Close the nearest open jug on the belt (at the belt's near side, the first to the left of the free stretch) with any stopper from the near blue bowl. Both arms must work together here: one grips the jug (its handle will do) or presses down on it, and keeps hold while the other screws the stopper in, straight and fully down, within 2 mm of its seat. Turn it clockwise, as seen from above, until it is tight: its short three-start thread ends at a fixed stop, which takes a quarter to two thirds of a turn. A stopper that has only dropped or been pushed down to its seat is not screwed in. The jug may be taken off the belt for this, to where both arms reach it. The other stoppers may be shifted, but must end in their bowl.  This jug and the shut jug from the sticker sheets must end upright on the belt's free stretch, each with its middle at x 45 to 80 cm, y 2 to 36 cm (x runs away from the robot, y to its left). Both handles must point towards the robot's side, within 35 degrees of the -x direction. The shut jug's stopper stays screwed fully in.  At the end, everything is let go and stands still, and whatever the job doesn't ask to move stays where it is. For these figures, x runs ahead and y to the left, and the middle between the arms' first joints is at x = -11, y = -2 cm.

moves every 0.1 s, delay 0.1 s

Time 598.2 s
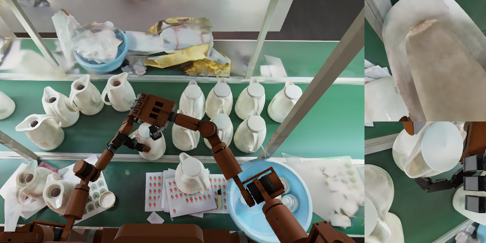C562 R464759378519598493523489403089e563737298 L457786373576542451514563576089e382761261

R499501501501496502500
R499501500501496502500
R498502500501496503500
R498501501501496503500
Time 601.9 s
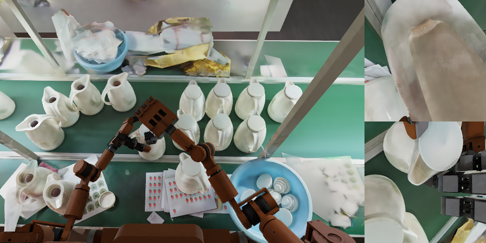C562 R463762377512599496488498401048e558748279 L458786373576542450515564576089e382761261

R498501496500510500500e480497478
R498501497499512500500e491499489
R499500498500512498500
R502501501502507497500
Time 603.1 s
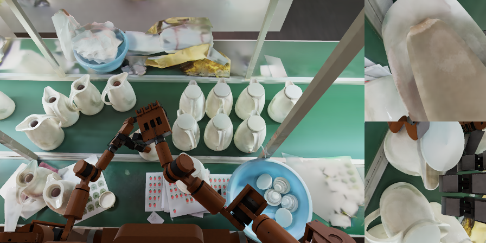C562 R462762374511599490447498415048e552744280 L458786372576542450515564576089e382761261

R502498501501508499500
R502499500500505500500
R503500501
Re502489512
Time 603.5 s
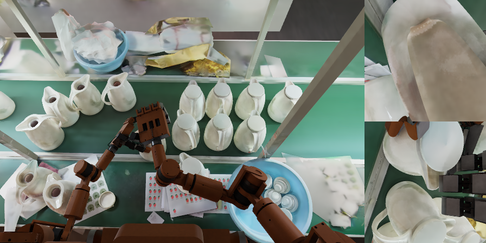C562 R462762374510599490440498420048e554735296 L458786372576542450515564576089e382761261

Re502490511
hold
hold
R500499501498498500540
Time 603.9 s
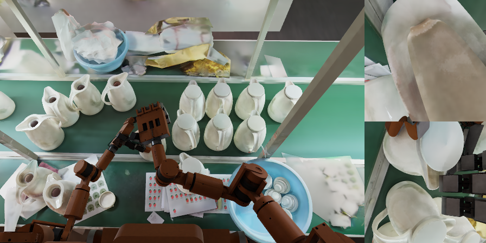C562 R462762374510599490439498420048e555733298 L458785372576541450515564576089e382761261

R501497500496494501540
R502495500494490501516e518508503
R504496501491487500500e520509502
R503495500491486500500
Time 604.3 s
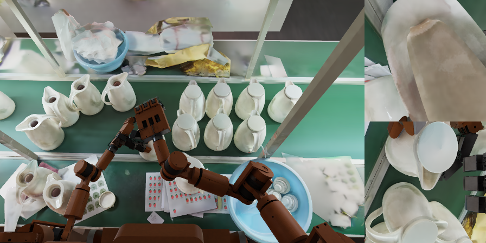C562 R461759374511598486449494414089e560734300 L458786372576542450515564576089e382761261

R502495499491485500500
R503495501493484500500e520495512
R503495502494484500500e518496510
R502498502496485500500
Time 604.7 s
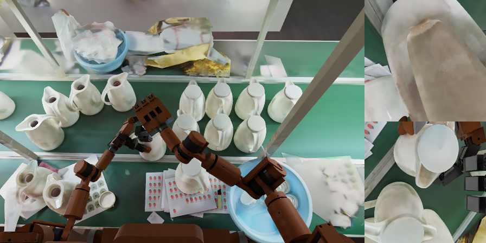C562 R462756374516596479470485406090e569732305 L458786372576542450515564576089e382761261

R502500502497484501500
R503500504499483502500
R503501504501483502500e523487514
R500502502501486503500e516492508
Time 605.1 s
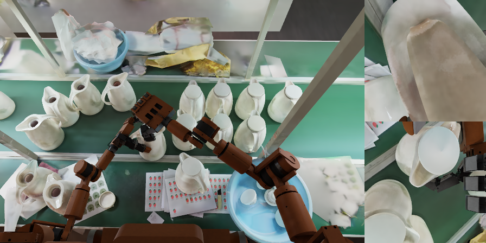C562 R463756376521596483494484401090e579727312 L458786372576542450515564576089e382761261

R498502501500489505500
R500502501500490503500
R500503500500492503500
R499502499499493504500
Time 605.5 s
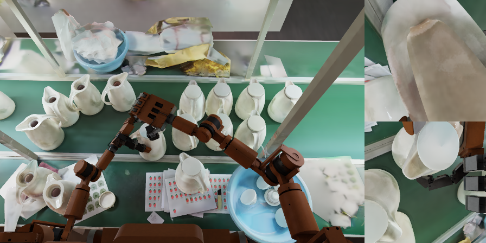C562 R464758378520598491511489401090e583726314 L458786372576542450515564576089e382761261

R499502498499493504500e491517488
R498501498498494504500e483523482
R498503496498494503500
R498504496499494502500
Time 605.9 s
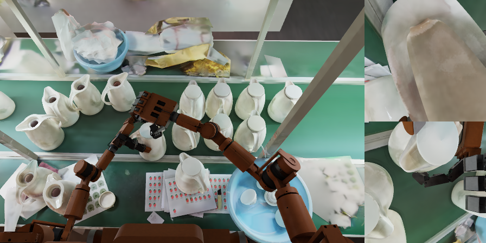C562 R465758380517598495520492402090e580731310 L458786372576542450515564576089e382761261

R497501498500495502500
R498500498500495502500e485507490
R498501498500494503500e485506491
R497499498500494503500
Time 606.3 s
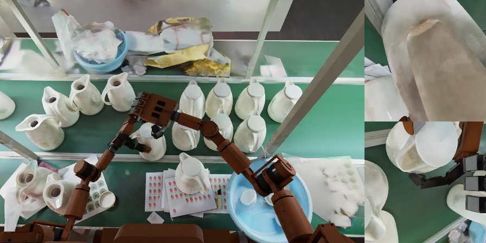C562 R464759380514599498526494404090e575734306 L458786372576542450515564576089e382761261

R498500498500494503500
R498499499501496502500
R498499499501496502500
R499500499501495502500
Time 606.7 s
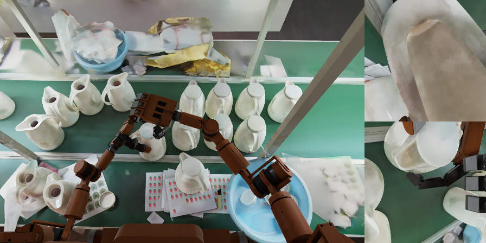C562 R464760381511599500532496405090e572734305 L458786372576542450515564576089e382761261

R498499499500494502500
R498498499500496502500
R499496499
R500498499
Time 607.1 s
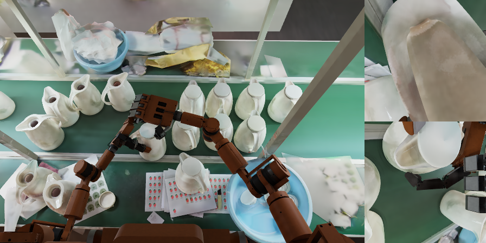C562 R464761381509600501537497407090e569733305 L458786372576542450515564576089e382761261

R499498499
R499498499
hold
hold
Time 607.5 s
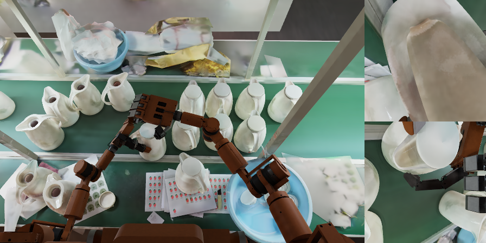C562 R463761380509600501538498407090e569733305 L458786372576542450515564576089e382761261

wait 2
R501500499500499500491
R501501499500499500491
R501502499500499499481
R502502499500499499481
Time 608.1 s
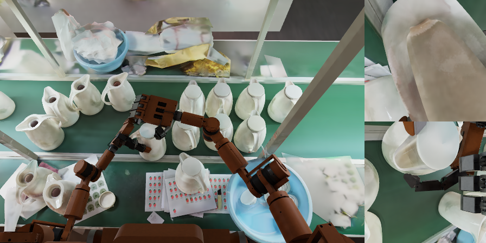C562 R463761380509600501539497408070e569732306 L458786372576542450515564576089e382761261

R502502499501499500492
R501501499501498500486
R501501499
hold
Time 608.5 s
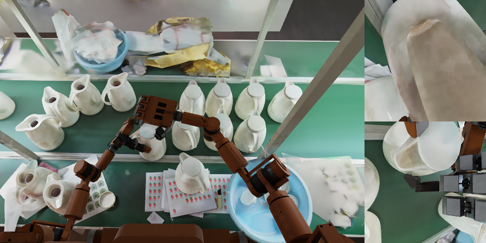C562 R464761379509600502540498409049e570732306 L458786372576542450515564576089e382761261

hold
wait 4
R501501499500504500500
R501500498500508500500
R501500497500513499500
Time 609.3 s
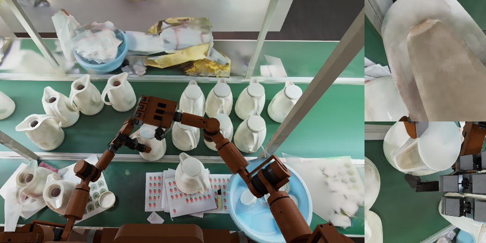C562 R464761379510599502538498407048e571734305 L458786372576542450515564576089e382761261

R501500497500517499500
R501501497500519499500
R501501497501519499500
R503501500502518498500e486521471
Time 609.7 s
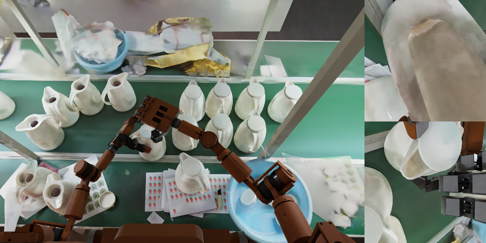C562 R464762377510599496513495401048e577741300 L458786372576542450515564576089e382761261

R502499500503519498500e453533441
R502500498500522498500e437530427
R500500500500500500500
R500500500500500500500
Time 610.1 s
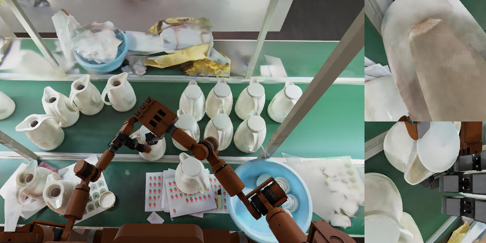C562 R463761376512599500498500400048e569747289 L458786372576542450515564576089e382761261

R501497502498503502500
hold
R499500499499505500500
R499500498499510500500
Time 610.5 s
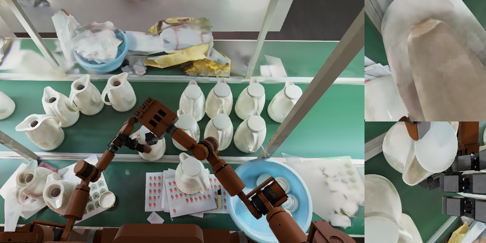C562 R463760376510599498495498400048e568748287 L458786372576541449516564575089e382761261

R499502496500512499500
R499500497500512499500
R499500499500507499500e481498481
Re498500498
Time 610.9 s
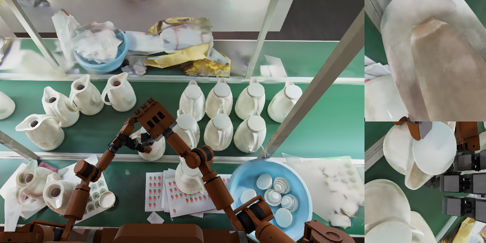C562 R462760375511599496480498402048e554749273 L459785372576541449516564575089e382761261

hold
hold
hold
R499500499500505500500
R499500498500510500500
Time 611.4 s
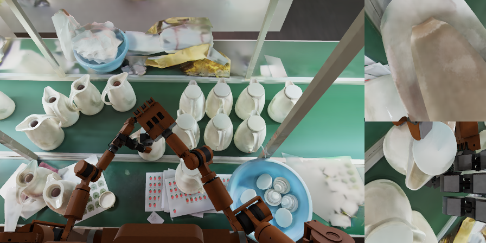C562 R462760375511599495478498403048e553749272 L459785372576541449516564575089e382761261

R499501498500511499500
R501499500501511498500
R503500502502507497500
R505500504503502496500
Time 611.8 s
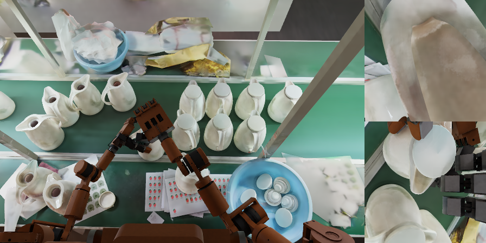C562 R461759374509599493464497407047e549748270 L459785372576541449516564575089e382761261

hold
hold
hold
hold
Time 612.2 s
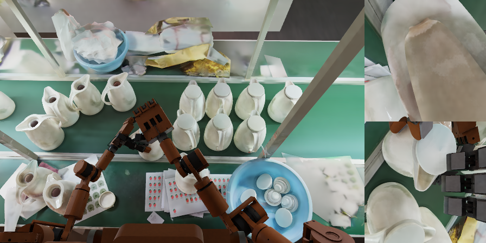C562 R461759374510599495463499407047e550748270 L458786372576542450515564576089e382761261

hold
R501499500497498500540
R502497500494496499540
R503495499491492498515
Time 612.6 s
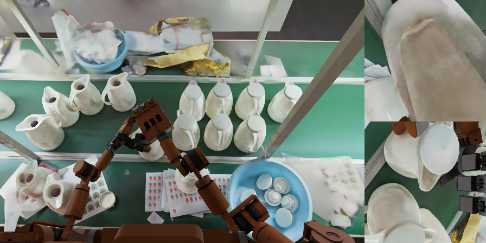C562 R461759373511599492465496406081e552747274 L457786373576542450514564576089e382761261

R505493500489489497500e534485557
R505493502491486498500e538479559
R507494504493485497500
R505498504496485500500
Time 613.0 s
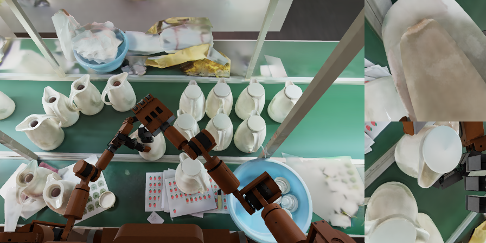C562 R463757374518597481482484403090e564741294 L457786373576542450514564576089e382761261

R504501504500486502500
R503501503501490502500
R501502502501493502500
R500502502502493503500e510499503
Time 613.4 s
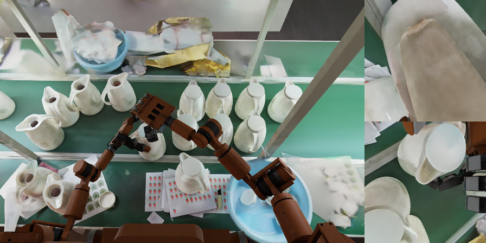C562 R465758375520597484499484401090e575736304 L457786373576542450514564576089e382761261

R501502503502494503500e508501501
R499500501501495504500
R500502501501495502500
R500501501501496503500
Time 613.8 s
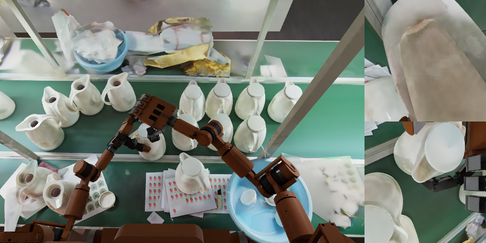C562 R465759376518598489509488401090e579735306 L457786373576542450514564576089e382761261

R499501501501496503500e494510490
R499502501501496502500e489513486
R498502498500497504500
R498501499501497503500
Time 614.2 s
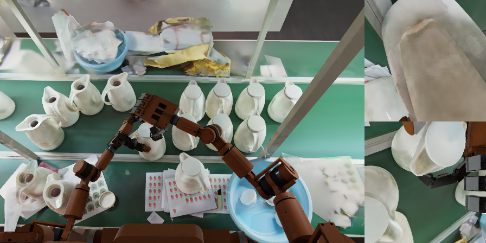C562 R466760378517598494514492401090e578737304 L457786373576542450514564576089e382761261

R499501500501497503500
R499502500501496502500
R499501500500497502500
R498501499500497503500
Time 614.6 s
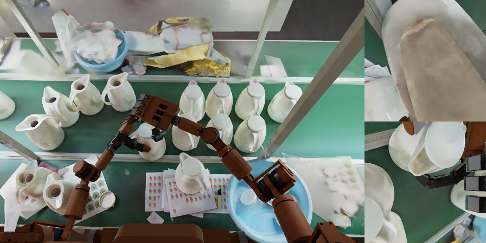C562 R465760378514599497519495402090e577739302 L457786373576542450514564576089e382761261

R499501500501497503500e490505491
R498502500501496503500
R498502500501496502500
hold
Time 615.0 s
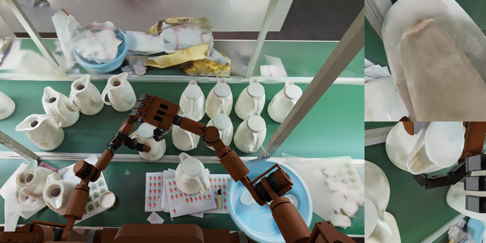C562 R465761379511599500524498403090e574740300 L457786373576542450514564576089e382761261

hold
hold
hold
R498500500e498499500
R495502500501497500500e492497501
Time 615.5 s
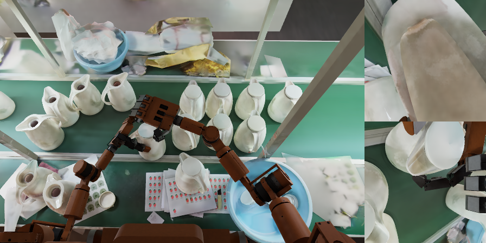C562 R465761379510599500525497403090e573740300 L457786373576542450514564576089e382761261

R494503500501496500500e491495501
R495501499e495497501
hold
hold
